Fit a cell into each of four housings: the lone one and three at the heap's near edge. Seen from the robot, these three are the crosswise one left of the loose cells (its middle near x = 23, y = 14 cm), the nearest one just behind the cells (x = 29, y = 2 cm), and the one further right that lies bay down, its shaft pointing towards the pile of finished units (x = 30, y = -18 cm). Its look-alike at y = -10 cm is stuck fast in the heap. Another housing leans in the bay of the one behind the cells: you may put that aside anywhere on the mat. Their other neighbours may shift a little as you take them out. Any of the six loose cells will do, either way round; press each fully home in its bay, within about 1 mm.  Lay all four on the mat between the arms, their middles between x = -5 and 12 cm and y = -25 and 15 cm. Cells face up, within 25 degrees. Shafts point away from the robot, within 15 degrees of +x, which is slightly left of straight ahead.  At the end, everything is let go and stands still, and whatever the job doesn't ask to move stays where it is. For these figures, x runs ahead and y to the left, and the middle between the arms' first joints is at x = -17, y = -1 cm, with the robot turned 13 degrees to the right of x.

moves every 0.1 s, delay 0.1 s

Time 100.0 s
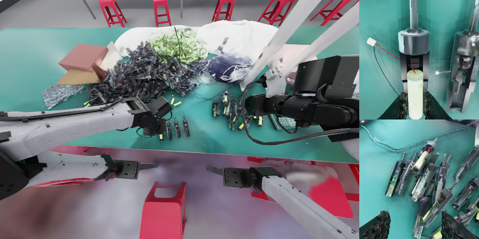C567 R566589307490578561599500516046 L467632289504600504599495515008

L499501499
L500501499
L500501499
L500504499499500501500
L499506499
L499511498497500503500
L499516497495500505500
L499519496495500506500
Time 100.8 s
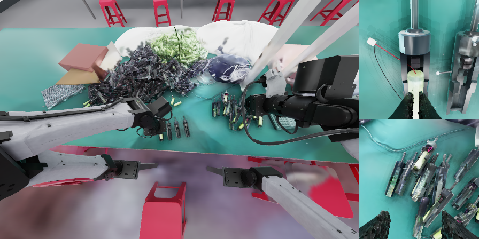C567 R566589307490578561599500516046 L467633288502600502599498515008

L501516498496499505500
L496517495495499505500
L492521491494500506500
L484530483492500509500
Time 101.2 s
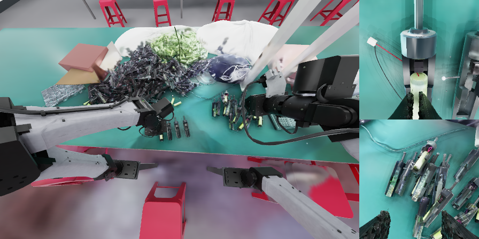C567 R566589307490578561599500516046 L467634288500600500599500515008

L477537477490500511500
L474539475489500512500
L472542472488500513500
L468544469487500514500
L465546467486500515500
L463549464485500516500
L461550463484500517500
L461550463484500517500
L462550463485500517500
L462550463485500517500
L462549463485500517500
L461549463484500517500
L461549463484500517500
L461549463484500517500
L462549463485500517500
L462549463485500517500
L461549463484500517500
L461549463484500517500
L461549463484500517500
L461549463484500517500
L500500500500500500500
hold
L501500501
L499503499
L499498499500500500500
L500494500501500499500
L501486503504503496518
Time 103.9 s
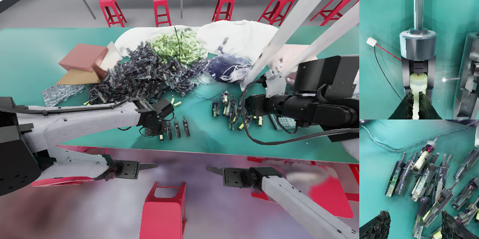C567 R566589307490578561599500516046 L467635288500600500599500515008

L503478507506505494518
L507478516506512494510
L510483523505519497500
L512489530503523499500
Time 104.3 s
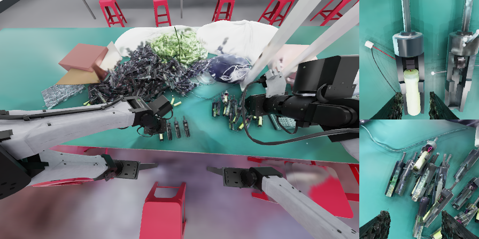C567 R566589307490578561599500516046 L468630291505600504600495508025

L512495533502526501500
L511501532501528504500
L510502530500530504500
L511501531500530504500
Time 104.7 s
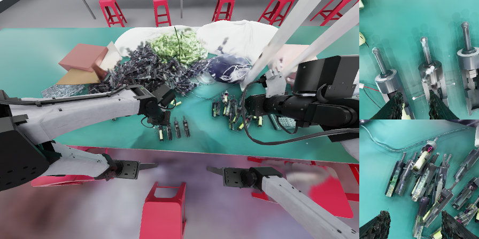C567 R566589307490578561599500516046 L474628302506600507598495482025

L510500531500530503500
L510501531500530503500
L510501530500530504500
L510502530500530504500
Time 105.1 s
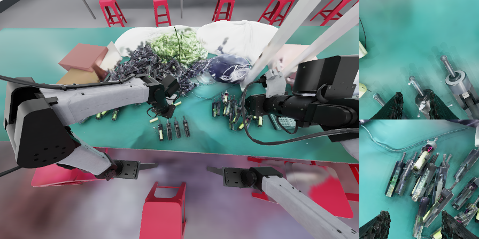C567 R566589307490578561599500516046 L478627312506600508591497459025

L510502530500530504500
L509503530499530504500
L509503530499529504500
L504504519499522503500
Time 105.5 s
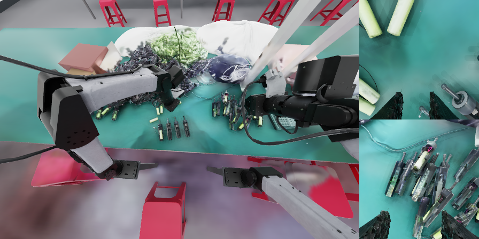C567 R566589307490578561599500516046 L484626324506599509574501433025

L503505516498520503500
L502505514498519504500
L505505518498518503500
L502507513498514502500
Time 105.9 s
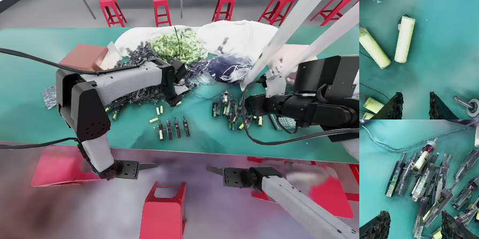C567 R566589307490578561599500516046 L486625330506599509561504421025

L500508509497511503500
L500509507497510503500
L502509509497509502500
L501510508497509502500
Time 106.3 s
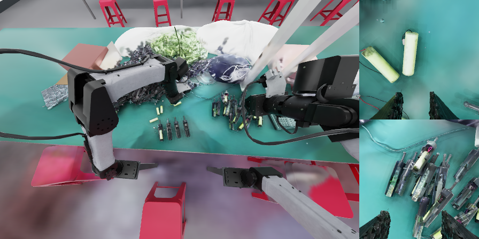C567 R566589307490578561599500516046 L487626332505600509554505416025

L500510507497508502500
L499511505497506502500
L498513504496505502500
L498512503496503501500
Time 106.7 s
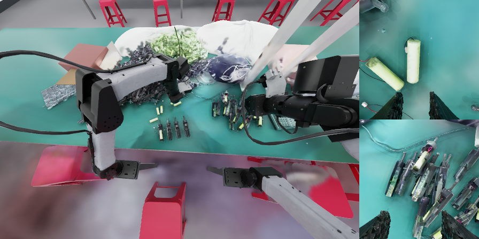C567 R566589307490578561599500516046 L488627334504600508547505412025

L498511502497502501500
L498509501
L499508500
L499508500
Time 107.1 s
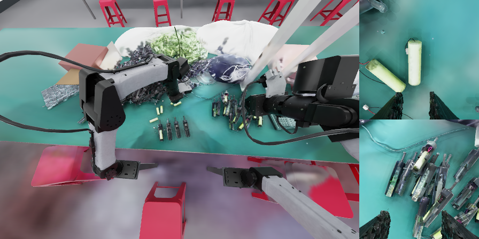C567 R566589307490578561599500516046 L488628335504600507546505411025

L499508500
L499507500
L499505501
hold
hold
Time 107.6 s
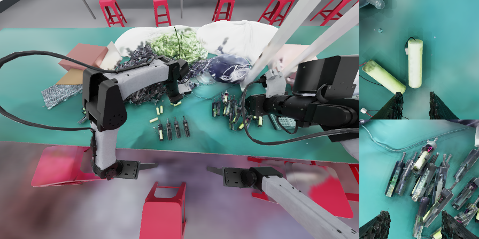C567 R566589307490578561599500516046 L487630335502600506546504411025

L501499499
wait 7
L501503499
L501507500498500500500
L502514500497500501500
L502519501496500502500
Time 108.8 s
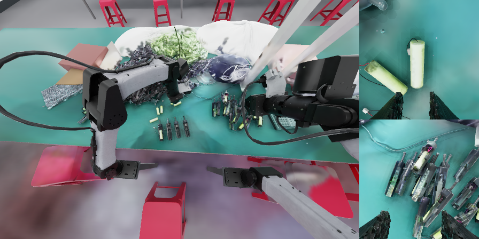C567 R566589307490578561599500516046 L487630335502600505546504411025

L503521501497500502500
L503513501
L503508502499500500500
L504507503
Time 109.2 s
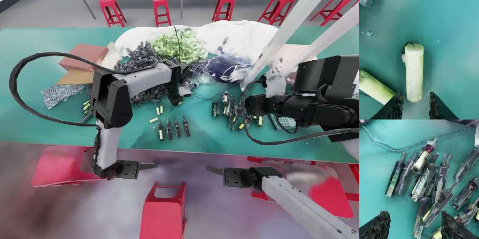C567 R566589307490578561599500516046 L487636335499600502545502411025

L504510503499500500500
L504511502
L504509503
L504507503499500500500
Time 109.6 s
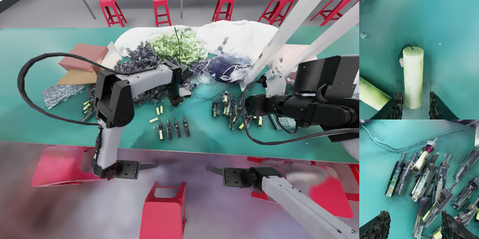C567 R566589307490578561599500516046 L487638335498600500545501411025

L504508503
L504507503
L503505501
L503503501
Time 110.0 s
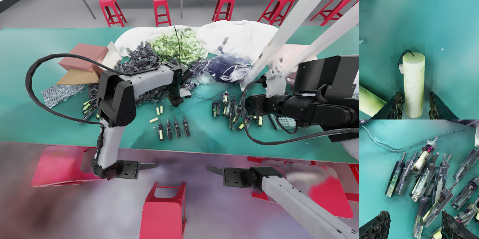C567 R566589307490578561599500516046 L487640335498600500545501411025

L503502502
L503502502
L503502502
L503502501
L502501500
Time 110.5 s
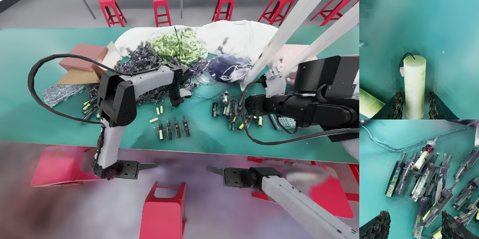C567 R566589307490578561599500516046 L487640335498600500545501411025

hold
hold
hold
L501500500500500500475
L501500500500500500475
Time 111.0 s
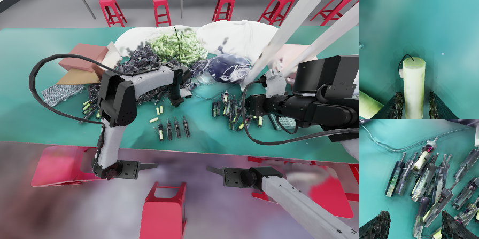C567 R566589307490578561599500516046 L488640335498600500545500411019

L500500500500500500487
L500500500500500500487
L500500499500500500487
L500495499501500499490
L500490500
L500478499504499497490
L500465498506499496490
L499461490506493495490
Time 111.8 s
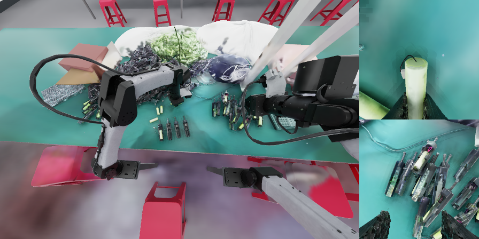C567 R566589307490578561599500516046 L487640335498600499545500411014

L498457485507488493490
L498463478506481493490
L501471473506476493490
L504479470505473493490
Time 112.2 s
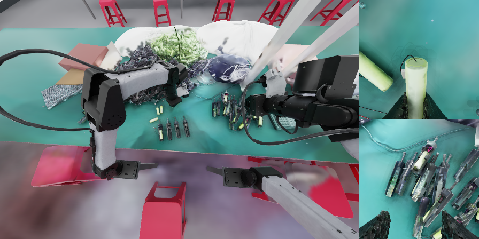C567 R566589307490578561599500516046 L484633330500600501555501416014

L505483468504472493490
L505483470505470492490
L504481471505469491490
L504481471505469491490
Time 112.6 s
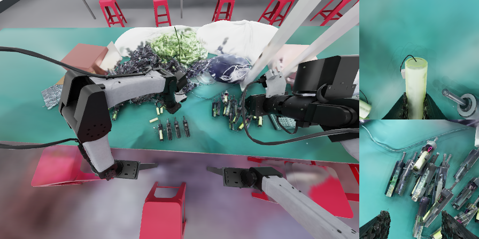C567 R566589307490578561599500516046 L482633316501600500576499435014

L504481471505469491490
L504483471505469492490
L503485470505469492490
L503485470504469492490
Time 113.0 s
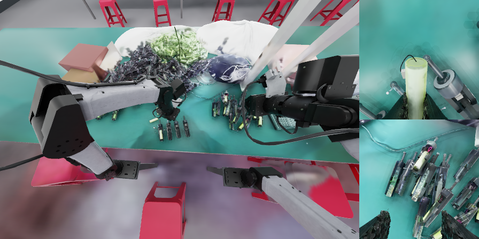C567 R566589307490578561599500516046 L481631305503600501591497458014

L502486470504469492490
L502486470504468492490
L501487470504469492490
L502488481504476493490
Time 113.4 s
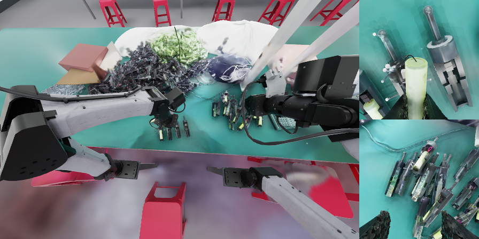C567 R566589307490578561599500516046 L480630294505600502599495484014

L502490485504478494490
L501492486504480495490
L499494483503481495490
L499492489504486496490
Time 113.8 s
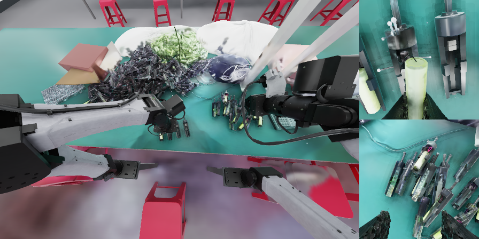C567 R566589307490578561599500516046 L480630288507600502600493500014

L500495496504489497490
L501498498504492498490
L500501497503493499490
L499504496502494500490
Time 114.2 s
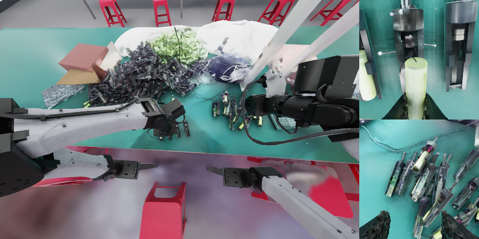C567 R566589307490578561599500516046 L480630286507600502599493510014

L498503498502495500490
L498506499502497501490
L497508499502498502490
L497509499502499502490
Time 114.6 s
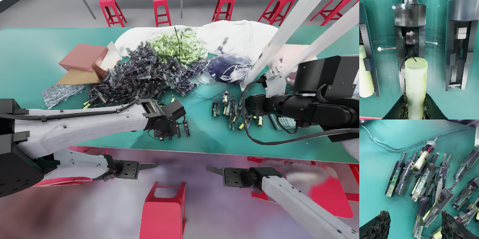C567 R566589307490578561599500516046 L481630285507600502599493513014

L497507500
L498505500
L497504500
L497504500
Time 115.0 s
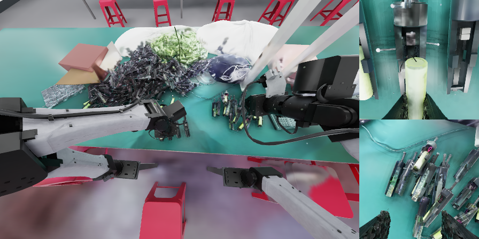C567 R566589307490578561599500516046 L481631285506600501599494513014

L497504499
L497504499
L497502500
L499499502
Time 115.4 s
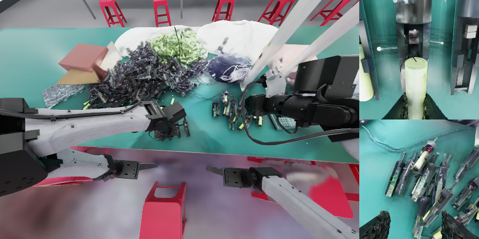C567 R566589307490578561599500516046 L480633284505600501599495513014

L500498504
L499498503
L499498502
L499498501
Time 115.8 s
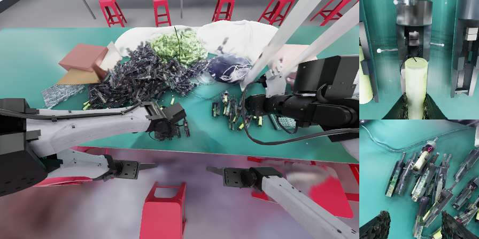C567 R566589307490578561599500516046 L480633285505600503599495514014

L500497501
L500497501
L501497500
L501497500
L501499500500500500490
L501501500499500501490
L501504500
L501506500498500502490
L501508500497500503490
L501510500497500504490
L501511500497500504490
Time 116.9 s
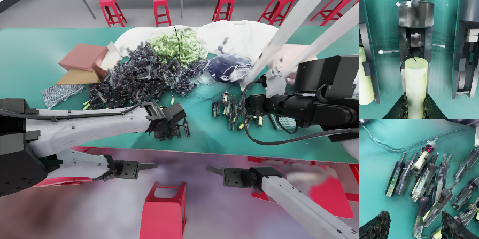C567 R566589307490578561599500516046 L480633285504600503599495514014

L501510501497500503490
L502507501498500502490
L503505501
L503505502
